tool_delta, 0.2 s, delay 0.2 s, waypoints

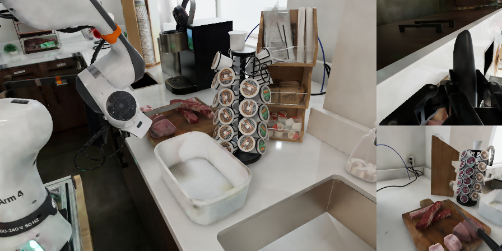R -271 415 793, -30 53 80, -13 -85 51, 28. Camera 512, -4 50 87, 100 8 0

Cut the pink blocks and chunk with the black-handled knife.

R508519541500513491472
